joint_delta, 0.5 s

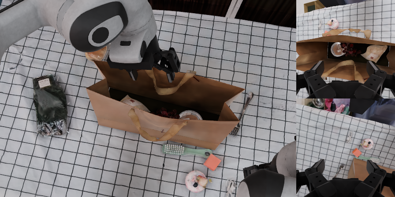R joints 1 -43 -5 -153 -4 110 120, 323 -281 327, 0 0 -100, -23 97 0, 85. L joints -124 -42 89 -105 21 101 97, 508 22 338, -24 -27 -93, 0 96 -28, 85. Camera 207 -17 1111, 30 5 -95, 17 -99 0

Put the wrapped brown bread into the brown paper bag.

R500500500500500500500501 L486486556544552488584501
